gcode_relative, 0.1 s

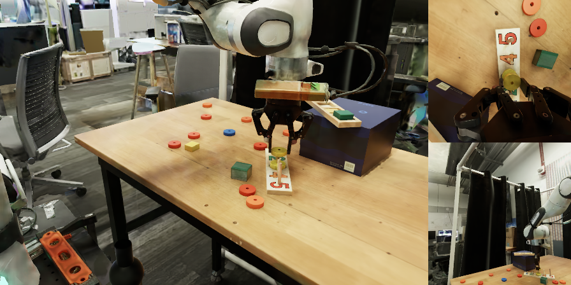R 598 -104 63, -1 -1 -100, -64 77 0, 36. Camera 12 -583 397, 58 71 -40, 78 -63 0

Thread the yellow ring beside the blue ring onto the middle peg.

G91 G1 X0.1 Y0.2 Z0.3 A0.0 B0.0 C0.0 S0.0
